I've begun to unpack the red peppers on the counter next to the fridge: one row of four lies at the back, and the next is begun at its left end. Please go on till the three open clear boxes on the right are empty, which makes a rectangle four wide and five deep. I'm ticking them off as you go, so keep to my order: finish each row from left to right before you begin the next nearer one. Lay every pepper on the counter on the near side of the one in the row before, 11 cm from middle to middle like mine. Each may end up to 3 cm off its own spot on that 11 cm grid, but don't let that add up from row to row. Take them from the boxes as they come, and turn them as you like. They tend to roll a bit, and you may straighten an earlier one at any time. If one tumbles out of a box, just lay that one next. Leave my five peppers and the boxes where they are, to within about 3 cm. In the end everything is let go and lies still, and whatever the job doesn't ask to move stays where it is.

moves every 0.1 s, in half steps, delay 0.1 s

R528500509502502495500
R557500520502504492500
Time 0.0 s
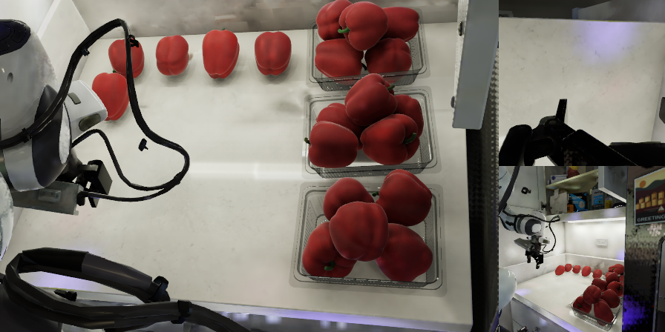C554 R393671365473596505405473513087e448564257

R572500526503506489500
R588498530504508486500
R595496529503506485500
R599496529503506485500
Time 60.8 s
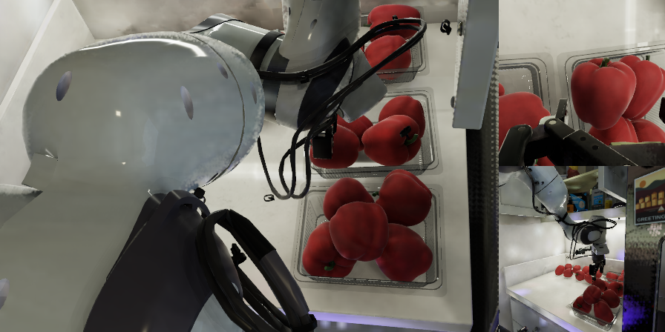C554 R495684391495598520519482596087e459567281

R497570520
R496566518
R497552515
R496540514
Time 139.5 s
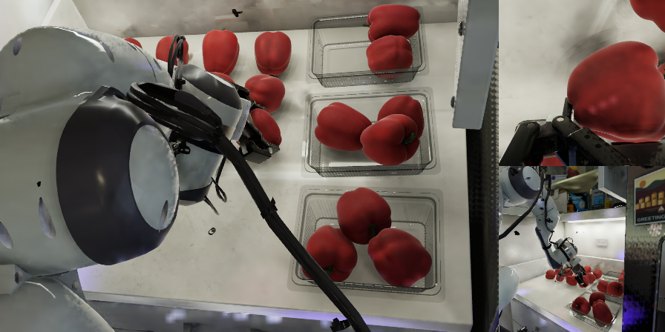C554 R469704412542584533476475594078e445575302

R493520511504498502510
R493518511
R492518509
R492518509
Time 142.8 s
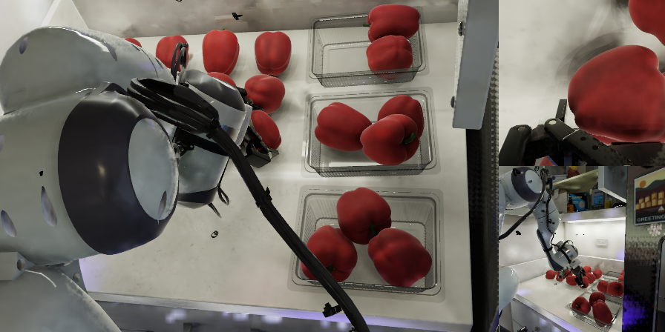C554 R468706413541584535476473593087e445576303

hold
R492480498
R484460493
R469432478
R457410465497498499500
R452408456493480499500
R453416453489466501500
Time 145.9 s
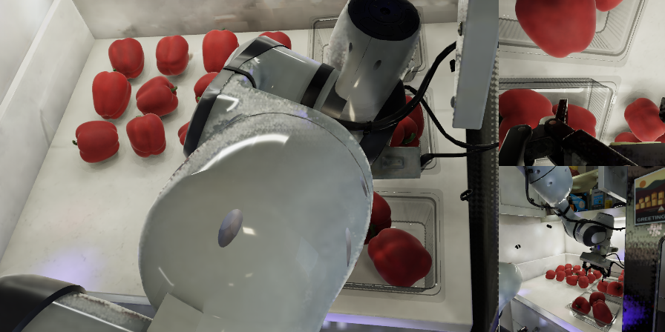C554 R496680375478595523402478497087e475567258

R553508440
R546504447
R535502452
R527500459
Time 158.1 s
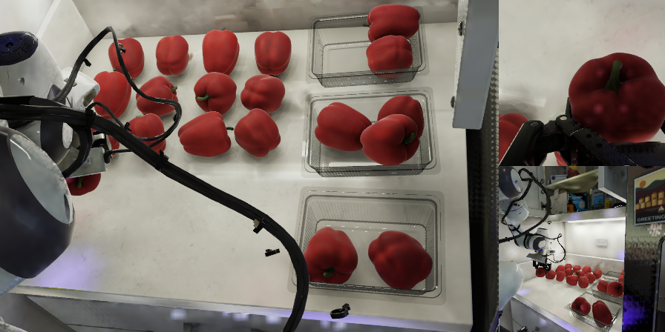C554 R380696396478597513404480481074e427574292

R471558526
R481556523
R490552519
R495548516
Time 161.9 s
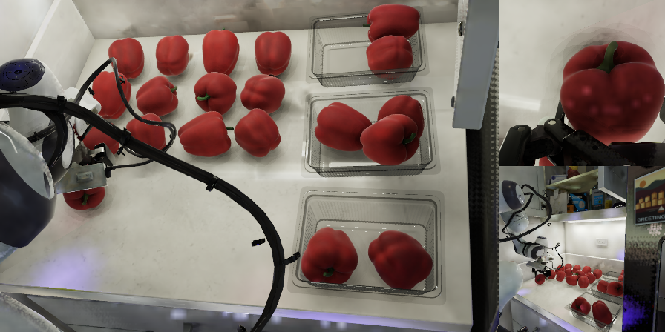C554 R375709400478597513404481481088e420581300

hold
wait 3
R504478500
R509456500
R527422491
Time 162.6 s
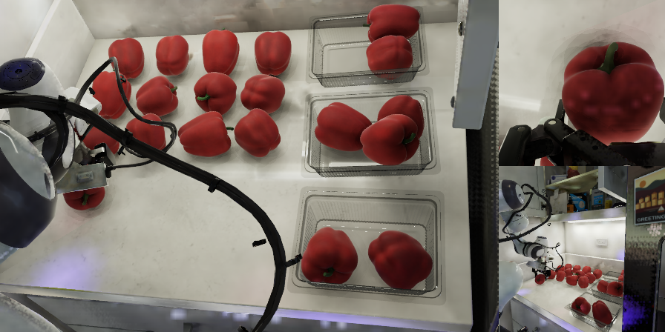C554 R375708400477597513404480481088e421579298

R544396480
R564406466
R576424455
R583448448
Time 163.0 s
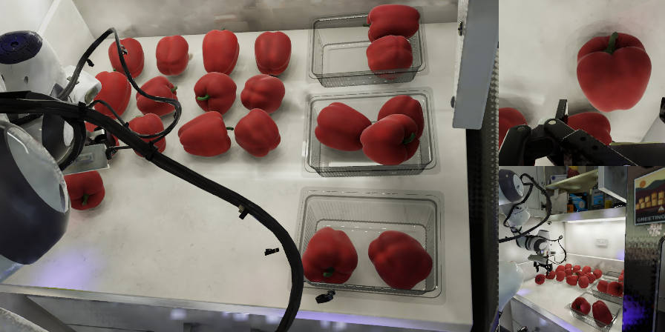C554 R383694399477596513404480480088e428574293

R565470456
R568484457
R572490461
R584492462
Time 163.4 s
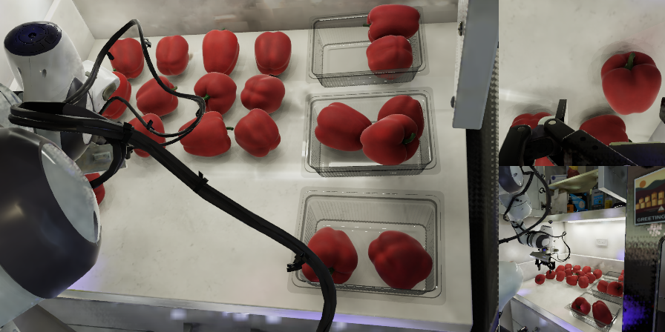C554 R393691392477597512404480482088e437569286

R571492471
R576490471506498499500
R578490472506496499500
R586490470506496499500
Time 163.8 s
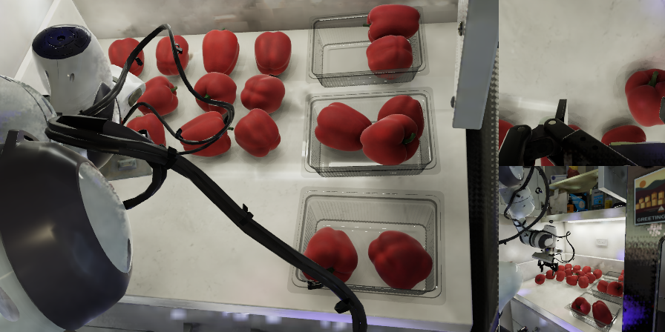C554 R405690387477597511404479483088e444567282

R572490477508496498500
R575488478508496498500
R577488477508496498500
R587488476508496498500
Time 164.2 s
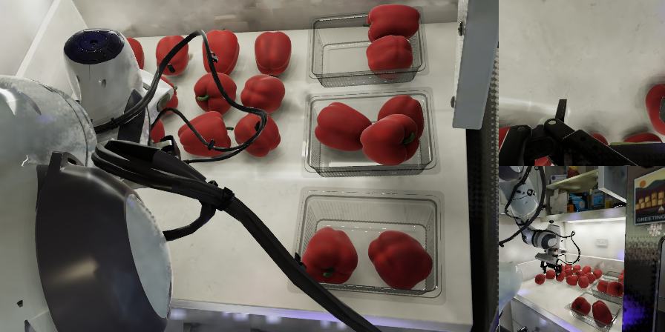C554 R416690382477597511404480483088e450565276

R573490482508496498500
R576488480505502497500
R578488479504506495500
R587488476503510494500
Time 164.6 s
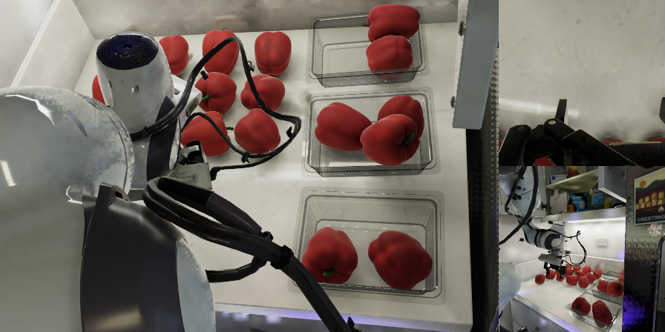C554 R427690378478597511403480483088e456564271

R568488482502510496500
R570486481500518496500
R574486476496526493500
R581488477494530490500
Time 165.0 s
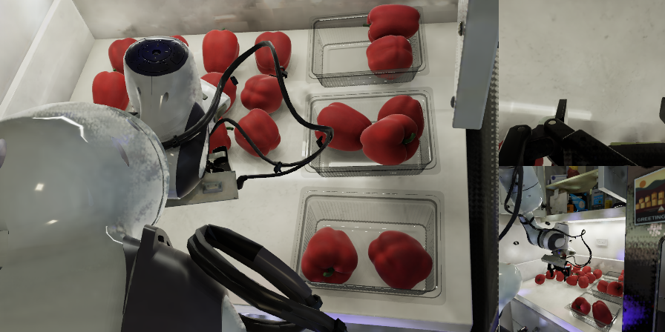C554 R438689373481597512402482491088e460564265

R588486473493534488500
R590486472493536488500
R586486474493536488500
R586486474495538487500
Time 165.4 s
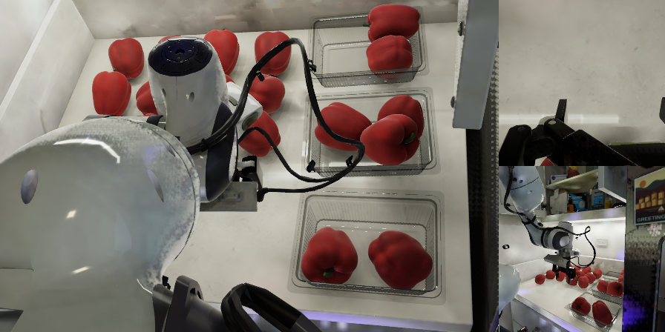C554 R451689368487599509401486508088e462564260

R588486473495538487500
R586486474495536487500
R588486473493536488500
R591486474492538486500
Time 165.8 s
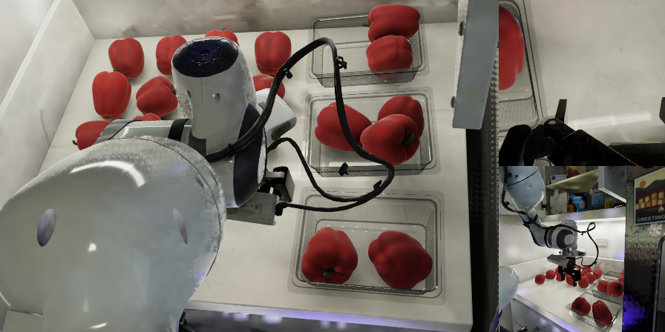C554 R464689363493599507404491526088e463565255

R590486477492536486500
R592486476492538486500
R595486476492538486500
R592484480492536486500
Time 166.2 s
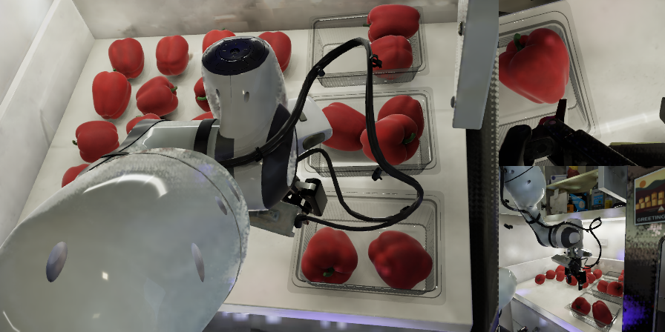C554 R477688357497600503410497544088e463565252

R595482481491536484500
R598482481491538484500
R596482482490536483500
R600484482490538483500
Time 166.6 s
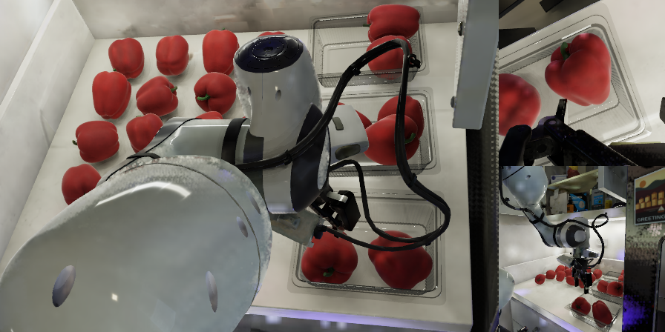C554 R489688351502600498419503559088e462565251

R600484482490536483500
R598486486490534483500
R578490495492526486500
R571492499490522487500
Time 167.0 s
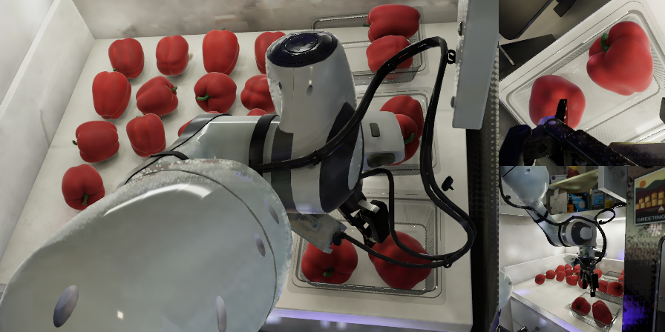C554 R500686346505600494430508571088e461565251

R564496503491520489500
R562496504491518489500
R560496505493516488500
R556496505493514488500
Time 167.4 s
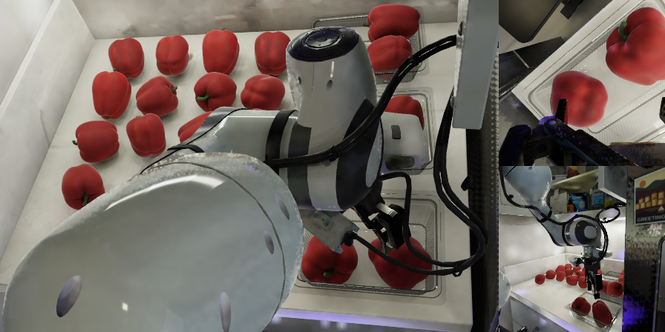C554 R506686344506599491437511577088e461565252

R550494506494512490500
R548494507494512490500
R546494508494510490500
R546494508494510490500
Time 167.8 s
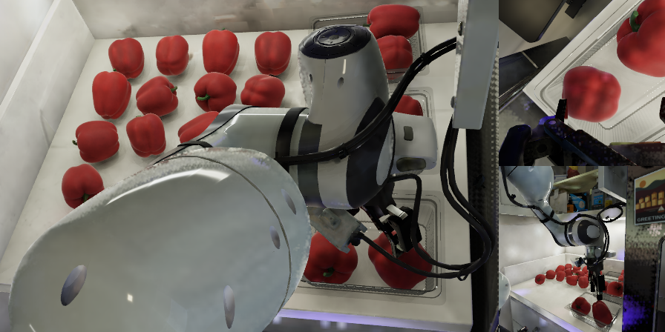C554 R509686343508599490441513579088e461564253

R542496509493508492500
R538496511495506491500
R532496512495506491500
R528496514496504493500
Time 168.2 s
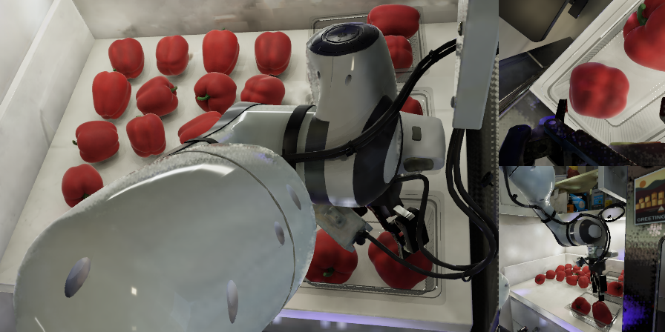C554 R511686342508599488443514581088e461564254

R527496515496504493500
R527496515496502493500
R523496512496502493500
R517498509497502495500
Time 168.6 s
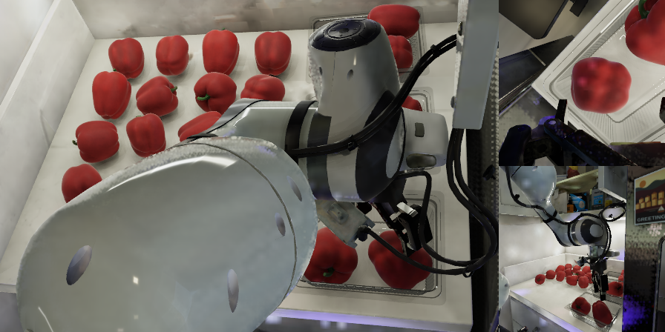C554 R513685344510599487444516581088e461564256

R507500505
hold
hold
R495498498
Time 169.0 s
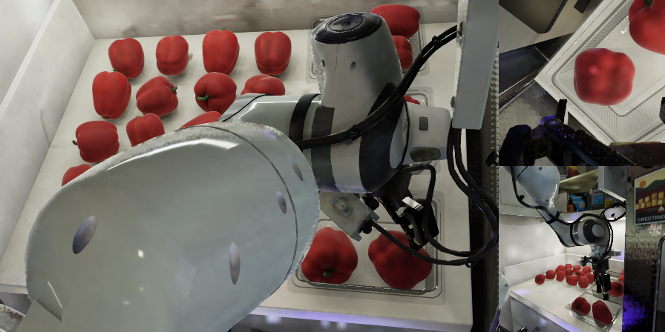C554 R515686344511598486445518582088e461564258

R495498498
R495498498
R495498498
R495498498
R496498498
R496498498
R498498497
R498498497
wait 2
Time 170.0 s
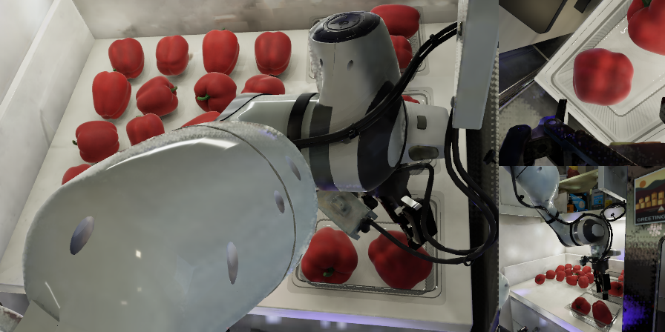C554 R514685344511598486445518581088e461564258

hold
hold
hold
hold
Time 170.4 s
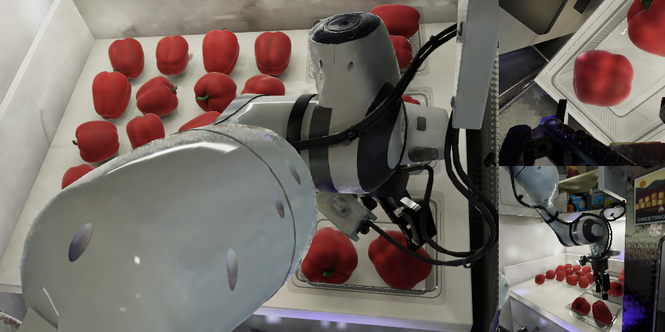C554 R514685344511598486445518582088e461564258

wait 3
R503526501503502501500
R506550499505506502500
R510578497505506502500
R513596495505504502500
R514600497
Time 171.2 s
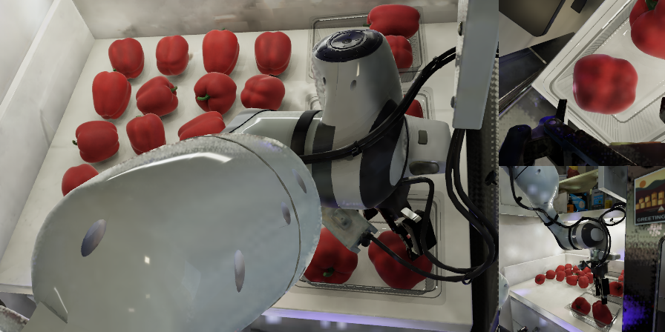C554 R514692342510599489446515583088e461564260

R515596498
R514580501
R515568503
R513550506
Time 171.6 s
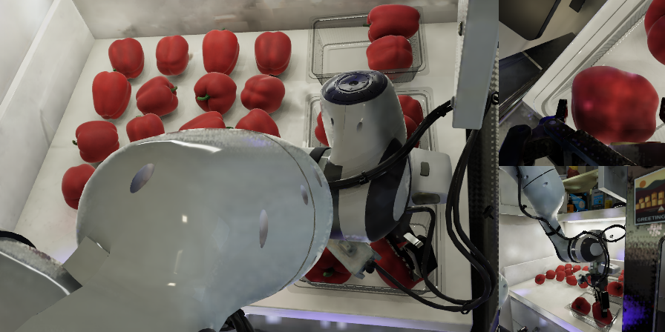C554 R515703341511599488446516583088e462565267

R513538506
R512522509501502502460
R511512507501500502460
R510512506499500503460
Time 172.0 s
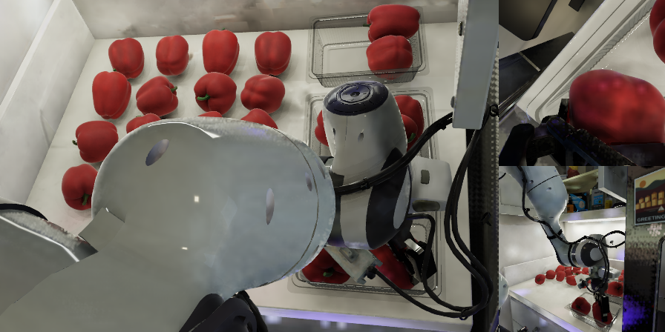C554 R516705341511599489447515583076e463565270

R507514505499500503460
R506514503499500503460
R506514503499500503460
R506514503499500503460
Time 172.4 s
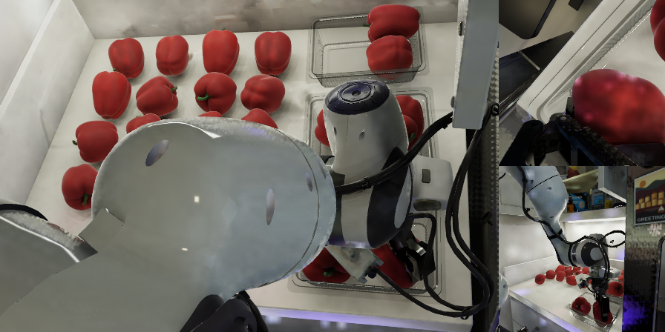C554 R516705341511599489447515583074e463565270

R506514503
R506514503
R506514503
R506514503
R502492503
R497470502
R492430507
R489394513
R476364530
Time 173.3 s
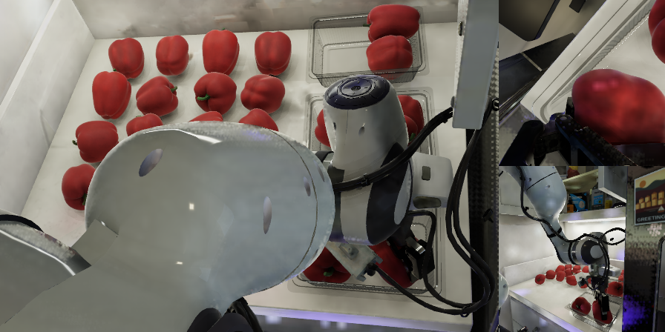C554 R515700341510599488447516583074e462565265

R461350541
R466390533
R473434522
R485476511
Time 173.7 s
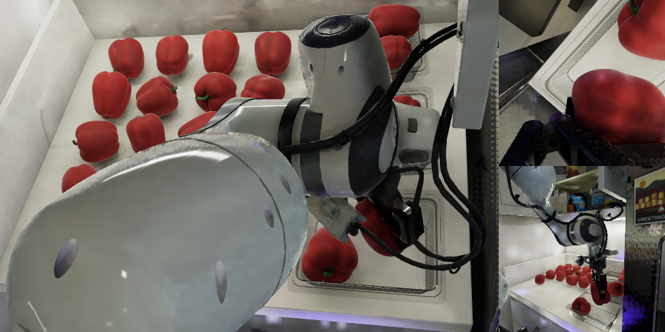C554 R511682346511599490446515583074e460564255

R494496506
R495502507
R495502507
R495502507
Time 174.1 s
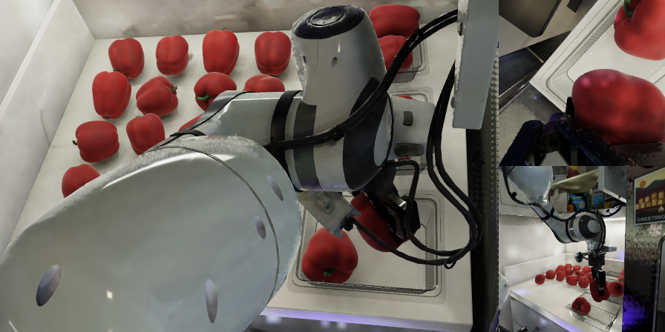C554 R510681345511599489446515583074e460564253

R498500508
R499500507
R503500505
R504502502
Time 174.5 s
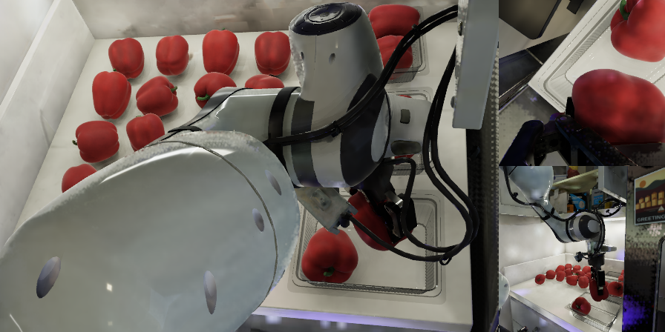C554 R510681346510599489447515583074e460564254

hold
hold
hold
hold
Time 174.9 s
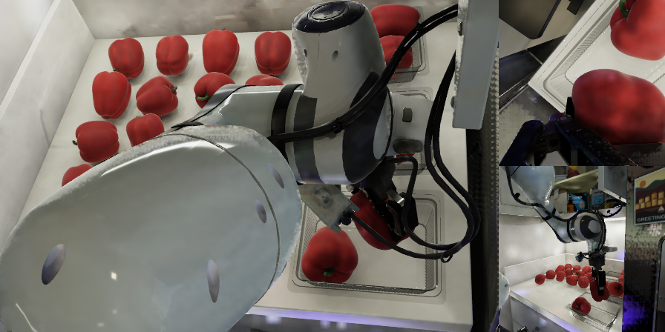C554 R510682346510599488447515583074e460564255

hold
R477494520
R454492540500500500490
R442490551
R431494557
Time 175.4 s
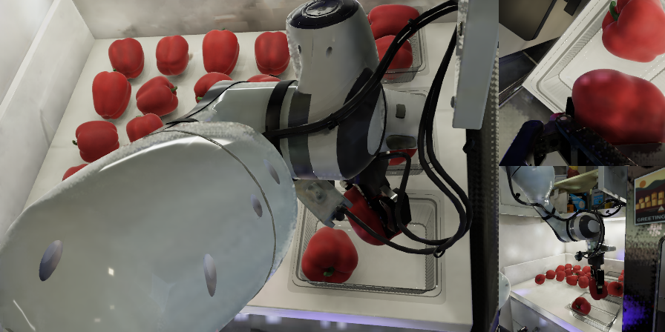C554 R505681350509599489446514583074e460564256

R429498561
R429502561
R444504548
R443506546501502493490
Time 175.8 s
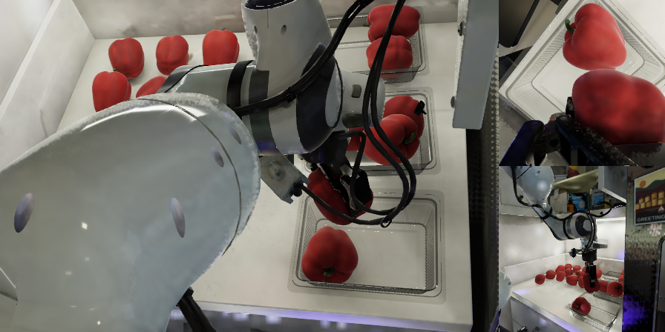C554 R494680359509599489446514583074e459564261

R439506546506502490490
R430506551508500486490
R443506546509498488490
R441508545513498486490
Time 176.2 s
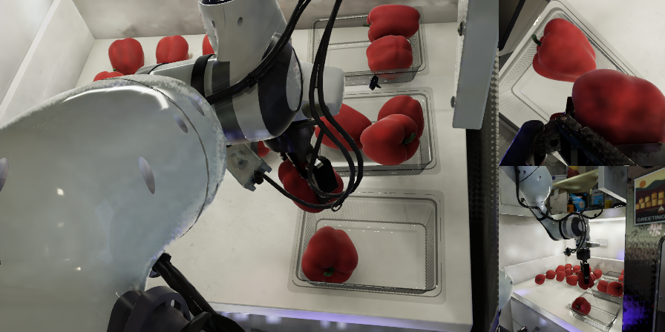C554 R484681365512599491446514583074e457564264

R442510547513496483490
R434512549517496481490
R444512539513496483490
R440514536515496482490
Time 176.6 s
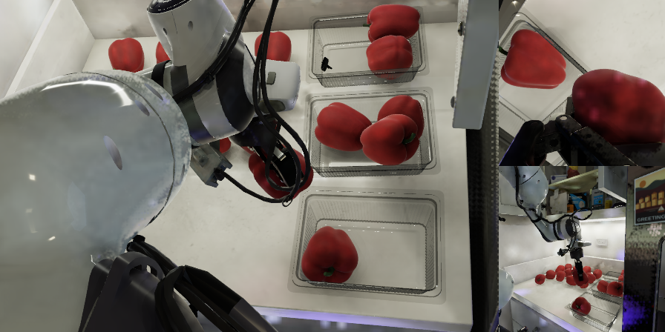C554 R473681372518598497446513583074e455564266

R436516534515494482490
R427516537517494481490
R438516528514494485490
R436518529517494486490
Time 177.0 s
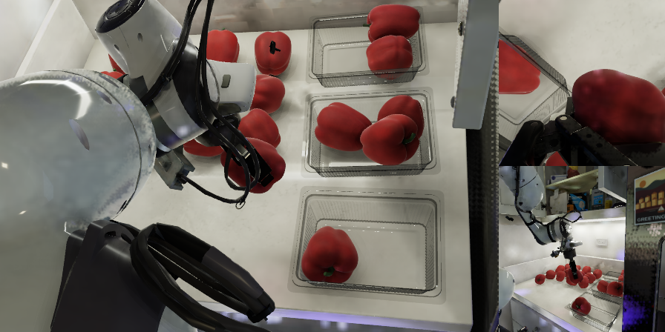C554 R463682377526597503444512582074e453564269

R433518531517494486490
R425518533518494483490
R434516526515494487490
R432516530517494486490
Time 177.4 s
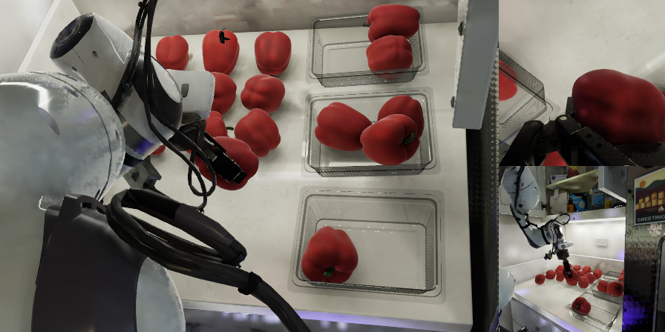C554 R452684381532594510443511582074e450564272

R427516534517494486490
R419516539519494485490
R430514535515494487490
R428518536515494487490
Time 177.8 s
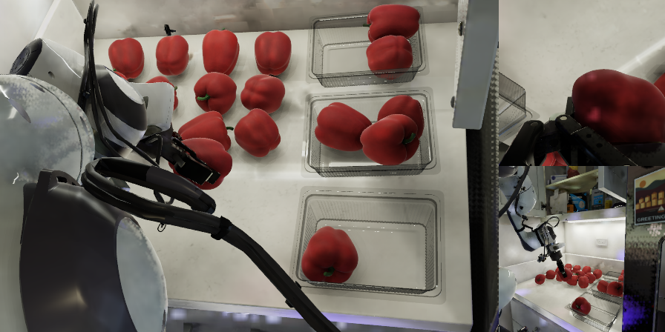C554 R441685384538591517442509581074e448565276

R427520537515494487490
R420524538516492484490
R433522531514494488490
R430526531513494486490
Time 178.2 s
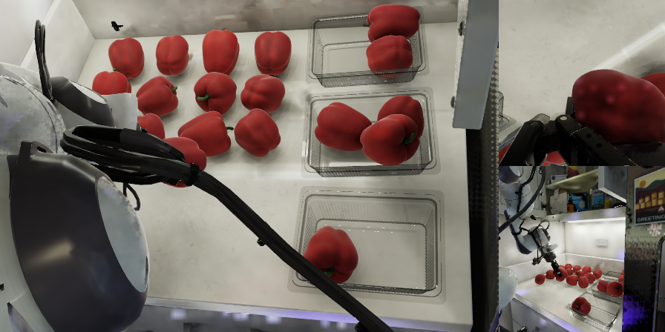C554 R430688388542587524440507580074e444567281

R431530532514494485490
R423536534515494482490
R435532528514496485490
R440540527513496486490
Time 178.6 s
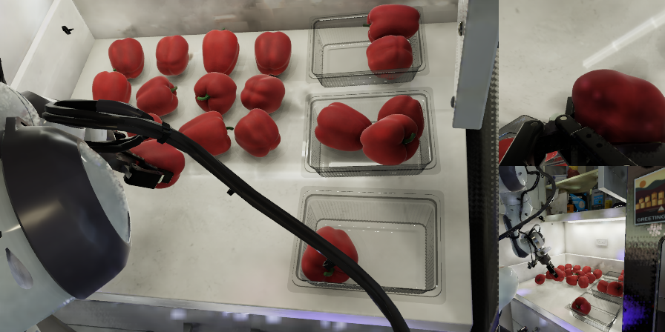C554 R420692392547583530439506579074e440569288

R450544526514496488490
R456544525512494489490
R463540521510494490490
R474538515508496493490
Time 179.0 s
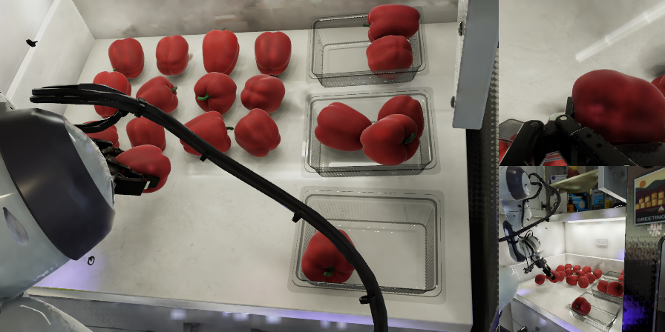C554 R413698394551579535438506578074e435573295

R482532513506496494490
R487528510505498497490
R491524508505498497490
R492518507505498497490
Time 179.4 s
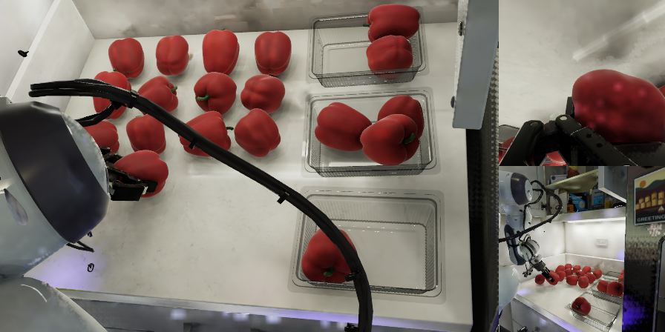C554 R411703395552577536438505578074e433575299

R493518504503496498490
R493518504
R495520503
R495516503503496498514
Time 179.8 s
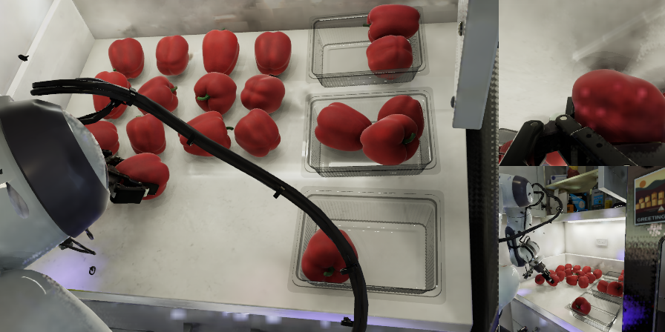C554 R411705396553577536438506578074e432576300

R495512503504496500514
R495506503504496500514
R494504501503496501508
R494504501
